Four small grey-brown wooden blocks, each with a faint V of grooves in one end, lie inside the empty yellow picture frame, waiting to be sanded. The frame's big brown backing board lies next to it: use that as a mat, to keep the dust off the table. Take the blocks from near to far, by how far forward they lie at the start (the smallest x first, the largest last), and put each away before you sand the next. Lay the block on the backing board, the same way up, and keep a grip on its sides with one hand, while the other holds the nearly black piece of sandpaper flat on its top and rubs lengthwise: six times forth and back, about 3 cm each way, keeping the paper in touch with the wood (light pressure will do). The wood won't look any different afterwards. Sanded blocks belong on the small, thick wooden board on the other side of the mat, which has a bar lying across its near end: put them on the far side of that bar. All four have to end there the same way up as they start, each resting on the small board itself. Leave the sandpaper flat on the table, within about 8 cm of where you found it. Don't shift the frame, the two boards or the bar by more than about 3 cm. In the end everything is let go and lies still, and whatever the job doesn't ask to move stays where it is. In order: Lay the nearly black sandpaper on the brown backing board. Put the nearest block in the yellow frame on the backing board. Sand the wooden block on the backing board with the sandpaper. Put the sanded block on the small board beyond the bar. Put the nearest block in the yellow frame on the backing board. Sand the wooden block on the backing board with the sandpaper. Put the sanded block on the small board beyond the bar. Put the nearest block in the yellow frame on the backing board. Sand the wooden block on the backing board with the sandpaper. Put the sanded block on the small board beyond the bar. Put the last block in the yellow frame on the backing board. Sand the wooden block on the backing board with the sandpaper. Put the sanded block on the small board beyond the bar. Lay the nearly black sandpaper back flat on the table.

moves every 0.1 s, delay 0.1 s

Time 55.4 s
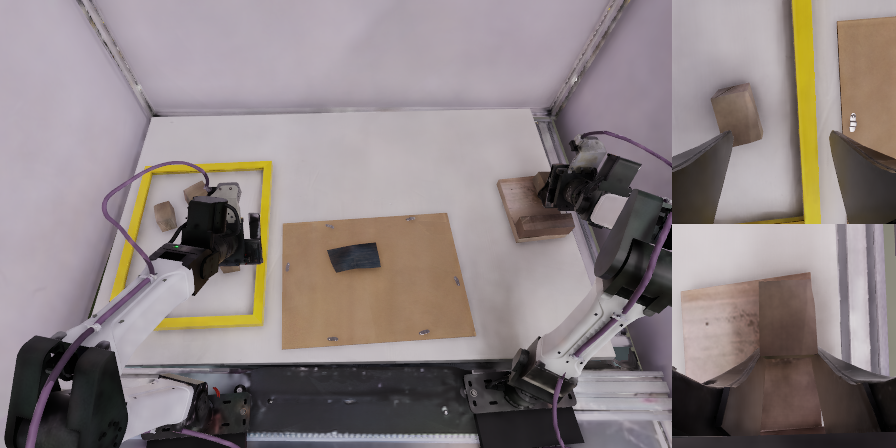C560 R616705390497559581600503502038 L436696350503576565600495501077

R498471516512493497490 L471512509496478505489
R497473514512493498490 L481505508499486503493
R497476512510494498490 L487495509503491502500
R497479510508494498490 L492488510505494501500
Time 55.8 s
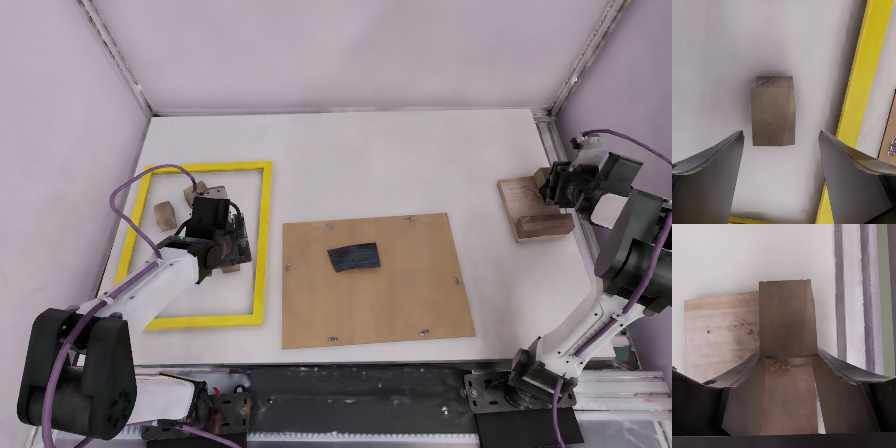C560 R616703392496555584600502503038 L429702350487581558598502520062

R497483507506496498490 L494487510505495501500
R498486505504497499490 L494487510505496501500
R500488503503499499490 L495487510505496501500
R501492502 L496488510505497501500
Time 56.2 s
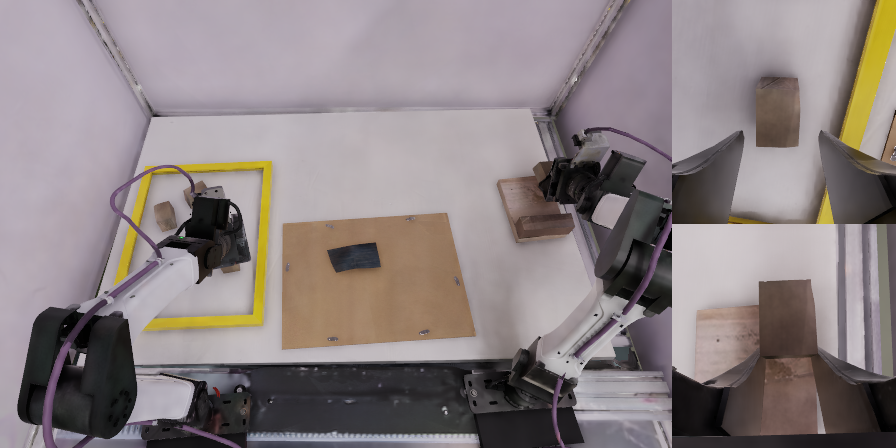C560 R615700394493550586600502507038 L428702350485580558597502522062

R502496501 L497489509504498500500
R502499501 L498492506503499500500
L499495503
L501497501
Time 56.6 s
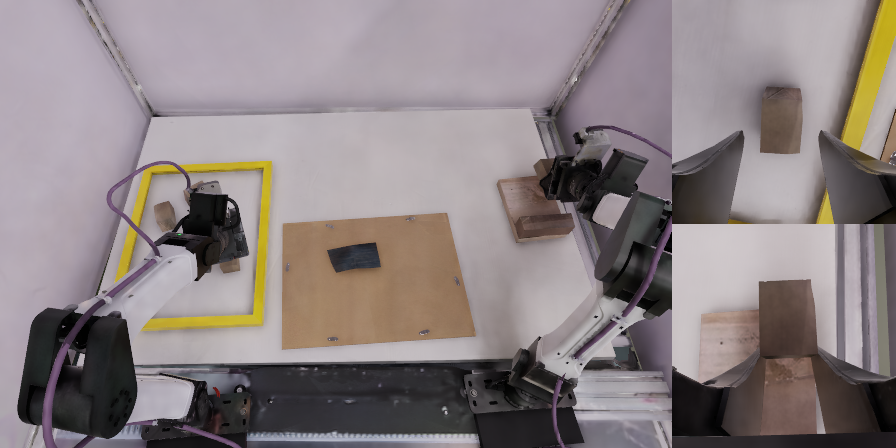C560 R615699394493549587600501508038 L427700352483579559597502525062

L501498501
L501498501
hold
R501502499
